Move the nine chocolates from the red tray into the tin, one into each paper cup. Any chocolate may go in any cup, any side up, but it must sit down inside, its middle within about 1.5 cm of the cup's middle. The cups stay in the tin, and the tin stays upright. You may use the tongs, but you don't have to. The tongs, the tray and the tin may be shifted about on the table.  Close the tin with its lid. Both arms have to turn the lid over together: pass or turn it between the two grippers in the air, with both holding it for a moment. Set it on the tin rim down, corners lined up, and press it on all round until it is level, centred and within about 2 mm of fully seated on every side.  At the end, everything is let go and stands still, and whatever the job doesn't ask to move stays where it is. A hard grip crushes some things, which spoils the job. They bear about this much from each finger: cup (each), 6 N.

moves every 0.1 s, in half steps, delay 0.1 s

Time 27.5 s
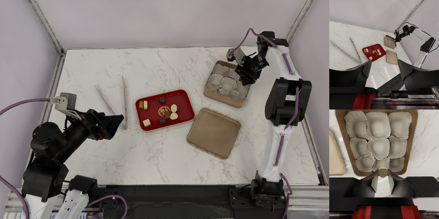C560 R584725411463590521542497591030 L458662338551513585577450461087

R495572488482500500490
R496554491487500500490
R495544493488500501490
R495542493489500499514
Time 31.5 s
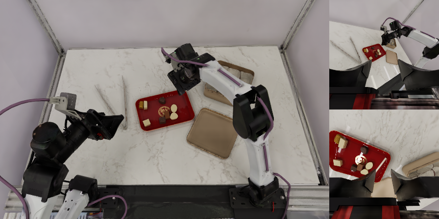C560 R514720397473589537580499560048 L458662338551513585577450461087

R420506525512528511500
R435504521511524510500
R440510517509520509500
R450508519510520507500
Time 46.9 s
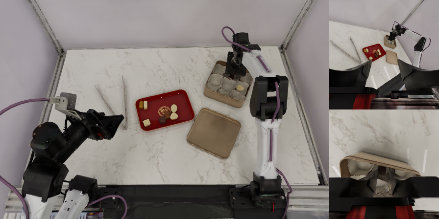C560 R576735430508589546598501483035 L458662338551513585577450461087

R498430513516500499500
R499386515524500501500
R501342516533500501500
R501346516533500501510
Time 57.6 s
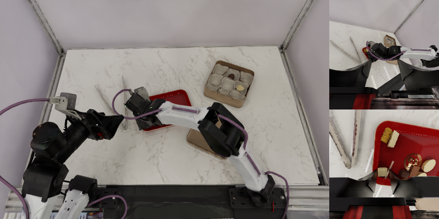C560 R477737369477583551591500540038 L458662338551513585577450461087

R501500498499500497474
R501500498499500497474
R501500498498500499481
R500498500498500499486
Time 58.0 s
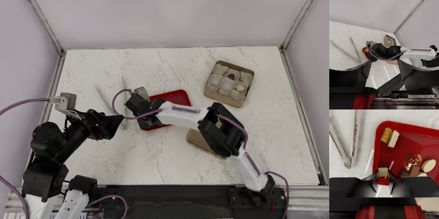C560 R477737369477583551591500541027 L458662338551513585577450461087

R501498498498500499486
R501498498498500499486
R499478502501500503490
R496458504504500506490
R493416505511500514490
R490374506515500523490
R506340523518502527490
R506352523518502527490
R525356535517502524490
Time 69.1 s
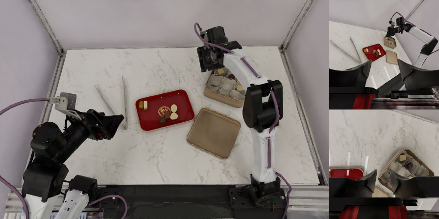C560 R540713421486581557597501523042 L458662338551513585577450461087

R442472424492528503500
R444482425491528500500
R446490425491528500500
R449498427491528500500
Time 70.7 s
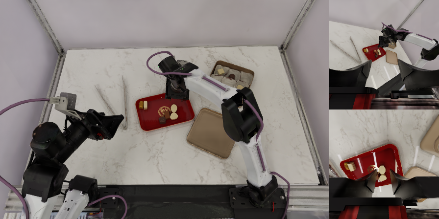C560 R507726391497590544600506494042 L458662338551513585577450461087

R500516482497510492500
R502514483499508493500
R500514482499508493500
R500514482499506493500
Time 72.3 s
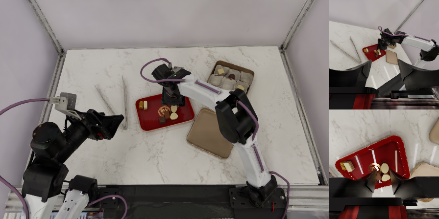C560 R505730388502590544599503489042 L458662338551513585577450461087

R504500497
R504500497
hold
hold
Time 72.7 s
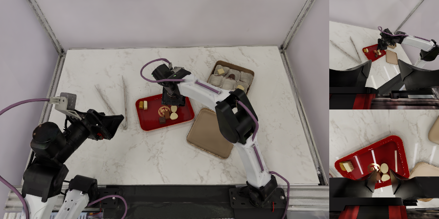C560 R505730387502590543599503489042 L458662338551513585577450461087

hold
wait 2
R500510500498500499500
R500520500496500498500
R500526500495500497500
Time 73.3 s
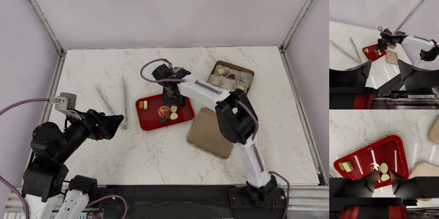C560 R506730387503590543599502489042 L458662338551513585577450461087

R500530500495500497500
R500524500
R499518502496500498500
R499516502
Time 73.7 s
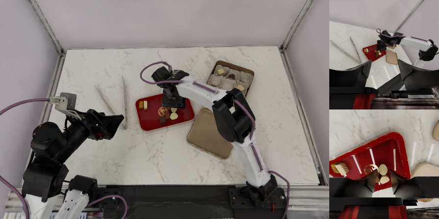C560 R506734387505591540599500489042 L458662338551513585577450461087

R499520502496500498500
R499518502
R498510504
R497504505
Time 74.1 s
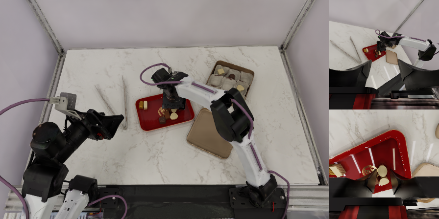C560 R506737386506592539599498489042 L458662338551513585577450461087

R497500505
R497500505
R497500505
R497500505
R497500505
R497500505
R498500504
hold
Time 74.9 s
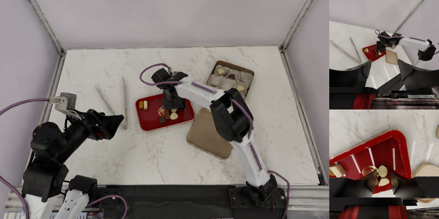C560 R506737386506592539599498489042 L458662338551513585577450461087

hold
hold
R499500502500500500470
R497500501500500500470
R497500501500500500477
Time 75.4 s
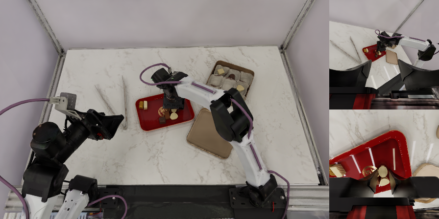C560 R506737387506592539599499489027 L458662338551513585577450461087

R500500500500500500486
R500500500500500500486
R500500500500500500486
R498480504503500504490
R496460507505500507490
R493420510513500513490
R488380510521500520490
R511350522523496521490
R535330533526496520490
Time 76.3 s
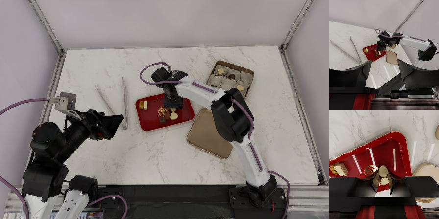C560 R505731388502591542599503489027 L458662338551513585577450461087

R564362537517494511490
R587406537506492501490
R591442533499488493490
R562460516496486494490
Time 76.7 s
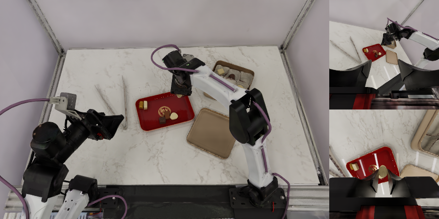C560 R516717395499588548599507489027 L458662338551513585577450461087

R558456514498484495490
R561452517498484495490
R573448524499484493490
R557452520501488494490
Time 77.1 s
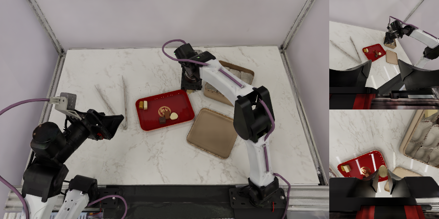C560 R525714398500590544600503493027 L458662338551513585577450461087

R565464522503488495490
R565476522502486496490
R572480525502484496490
R582486533504484497490
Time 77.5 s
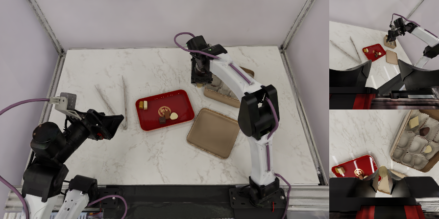C560 R536712403501590544600500496027 L458662338551513585577450461087

R588492538507486499490
R580498541509484500490
R549496527510484503490
R545494530510484503490
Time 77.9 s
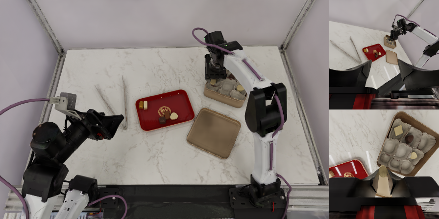C560 R551714408502590544600499497027 L458662338551513585577450461087

R548496533512484504490
R556498540512484504490
R543500531510488503490
R540504527510488503490
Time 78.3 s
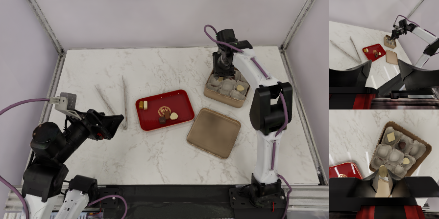C560 R559714413499589546600500501027 L458662338551513585577450461087

R528508523508488502490
R525512522506486501490
R523512521506488501490
R522510518506490501490
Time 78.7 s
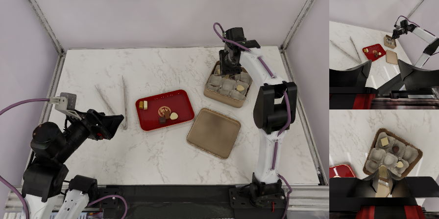C560 R564715415497588548600500505027 L458662338551513585577450461087

R519506516506492501490
R512504515506492501490
R511506514504492502490
R512508515504494502490
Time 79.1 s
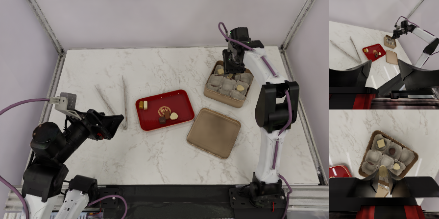C560 R567716417497588548600500506027 L458662338551513585577450461087

R514504516505494503490
R513496518508494502490
R507488517510494503490
R501486516510494503490
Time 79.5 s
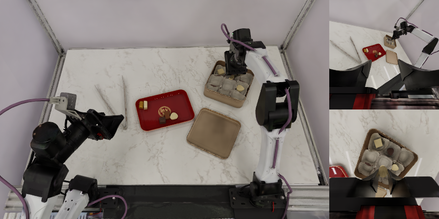C560 R569718417496588547600501507027 L458662338551513585577450461087

R497488514508494502490
R496488512508496502490
R498488513508496502490
R498488513508496502490
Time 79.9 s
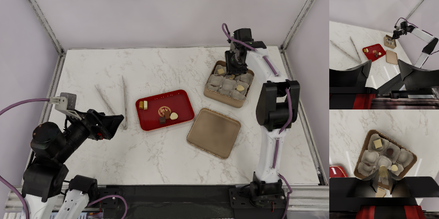C560 R569718418496588548600501507027 L458662338551513585577450461087

R499488511508496502490
R499490506506498501490
R500492504
R501494498
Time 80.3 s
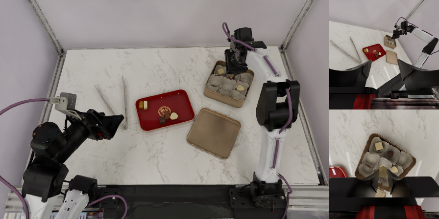C560 R569717420494586550600501509027 L458662338551513585577450461087

R500496496
R501498494
R501496494
R500494496
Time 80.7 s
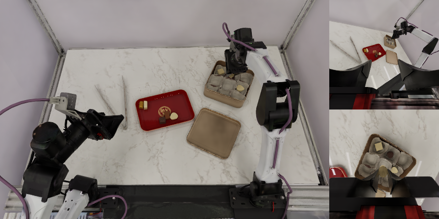C560 R569718419495587550600501509027 L458662338551513585577450461087

R501490498
R500488500
R500490500
R500492500
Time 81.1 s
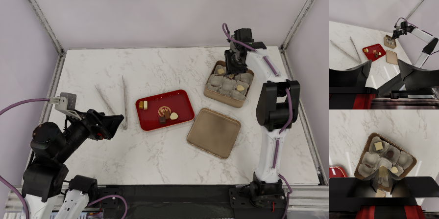C560 R569718419494586550600501509027 L458662338551513585577450461087

R500496500
hold
hold
hold
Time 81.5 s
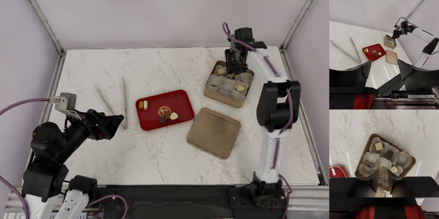C560 R569717419494586551600501509027 L458662338551513585577450461087

R503522499494500499490
R505544498489500499490
R505572494483500498490
R505600491477500497490
R502616487472498497490
R500618487472498497490
R500594487477498497490
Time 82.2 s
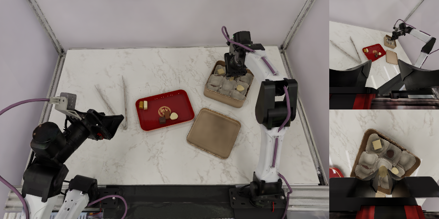C560 R570727418495590543600501508027 L458662338551513585577450461087

R500568491483498498490
R499546493487498498490
R499538493489498499490
R500534496491498500514
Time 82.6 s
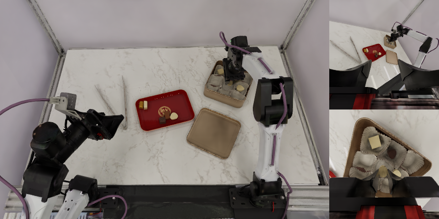C560 R570731417495591540600501509027 L458662338551513585577450461087

R500534496491498500506
R500534496490500497500
R501534494490500497500
R500532496492500498500
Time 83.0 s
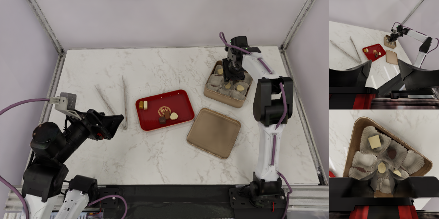C560 R570733417495592539600501509032 L458662338551513585577450461087

R500520496494500499500
hold
R499464506507500499500
R499434511515500501500
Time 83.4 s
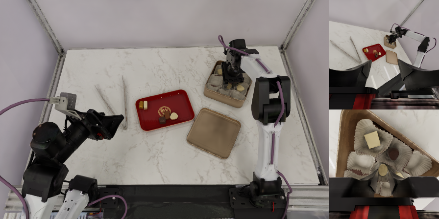C560 R570736417496593536600501509032 L458662338551513585577450461087

R501394512524500501500
R502354514532500503500
R481328502537492503518
R463328488535486502518
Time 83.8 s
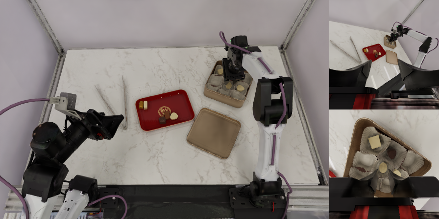C560 R570725418495590544600501509036 L458662338551513585577450461087

R438380467521478499514
R419438448506472496500
R403488435492466494500
R403512426486464493500
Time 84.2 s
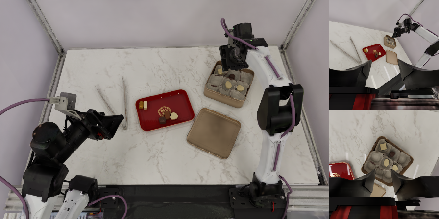C560 R561709416491585552598499519050 L458662338551513585577450461087

R412510426486466493500
R416500431488468494500
R416494431489468495500
R415492430489466495500
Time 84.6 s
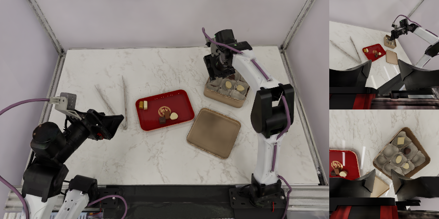C560 R549713407487589543594497535050 L458662338551513585577450461087

R416492431492466494500
R418498432492466494500
R419504434491466495500
R423512436489468495500
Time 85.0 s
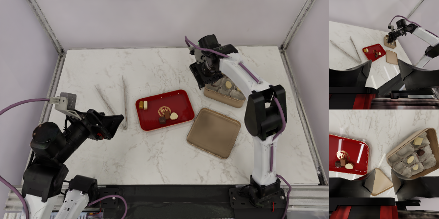C560 R536713399483592536586496550050 L458662338551513585577450461087

R423520436489468495500
R423530436488468494500
R422540438486466493500
R422548438484466492500
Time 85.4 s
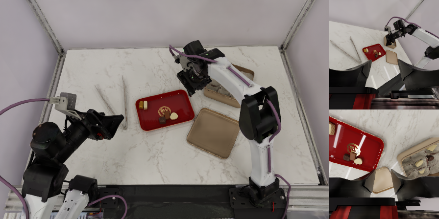C560 R525715391480593530578496563050 L458662338551513585577450461087

R422550438484466492500
R423540443488468494500
R431532450491472495500
R443528458493478496500
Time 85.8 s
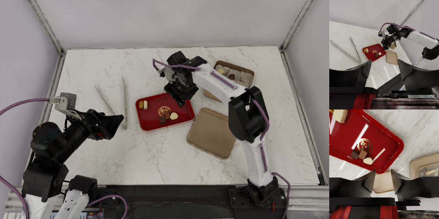C560 R514723383481596520566498575050 L458662338551513585577450461087

R455526466493482496500
R463524472494486499500
R472516477494490499500
R476516477496492500500
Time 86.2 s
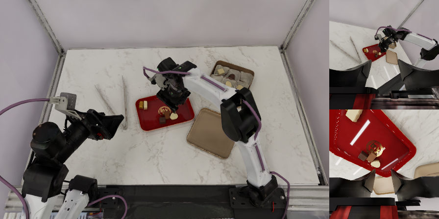C560 R509726380481597517561499579050 L458662338551513585577450461087

R477512479497494501500
R477516479497494501500
R475518478497494501500
R474522480
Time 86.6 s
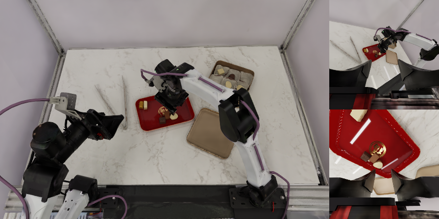C560 R507727379481597516560499580050 L458662338551513585577450461087

R476524481
R479520485
R482516486
R484514487
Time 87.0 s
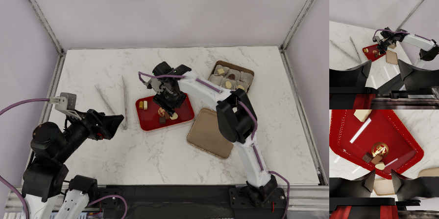C560 R506728378481597515559499581050 L458662338551513585577450461087

R487514487
R487514487
R487514487
R489516486
